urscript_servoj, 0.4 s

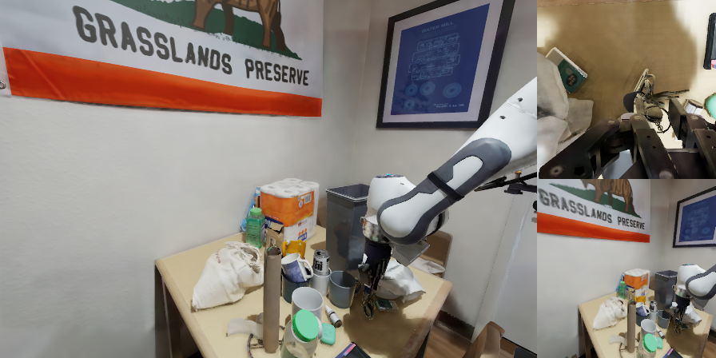R joints -1 8 -2 -138 1 146 -4, 493 -31 132, -1 1 -100, 2 100 1, 27. Camera 251 565 589, 76 -60 -23, -61 -79 2
servoj([-0.0236, 0.1480, -0.0424, -2.4126, 0.0160, 2.5529, -0.0753])
rq_move(176)

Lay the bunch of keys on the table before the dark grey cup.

servoj([-0.0639, 0.2495, -0.0530, -2.4164, 0.0150, 2.6625, -0.1175])
rq_move(255)
